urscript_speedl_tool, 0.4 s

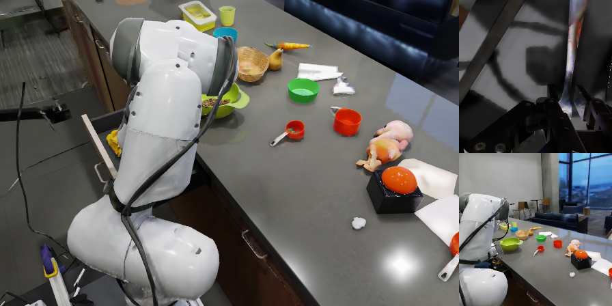R -237 893 825, 0 100 0, -92 0 40, 26. Camera 786, 0 69 72, 100 0 0

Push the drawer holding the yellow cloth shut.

speedl(in_tool([0.001, -0.001, -0.035, 0.00, 0.00, 0.00]), a=5)
rq_move(181)
